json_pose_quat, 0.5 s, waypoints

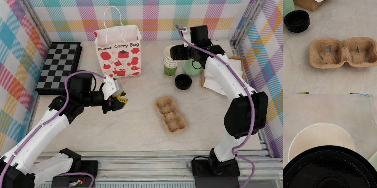R 474 -177 244, 70 23 -68, 27 -96 -4, 72. L 224 78 254, 29 -85 -45, -95 -32 0, 29. Camera -171 2 949, 51 1 -86, 0 -100 -1
{"right": {"position": [0.474, -0.177, 0.244], "rotation": [0.073, -0.908, -0.118, -0.395], "gripper": 0.072}, "left": {"position": [0.224, 0.078, 0.254], "rotation": [0.306, 0.692, -0.496, 0.425], "gripper": 0.029}}

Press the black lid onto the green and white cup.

{"right": {"position": [0.490, -0.174, 0.227], "rotation": [0.051, -0.912, -0.120, -0.388], "gripper": 0.068}, "left": {"position": [0.225, 0.078, 0.253], "rotation": [0.305, 0.693, -0.496, 0.425], "gripper": 0.030}}
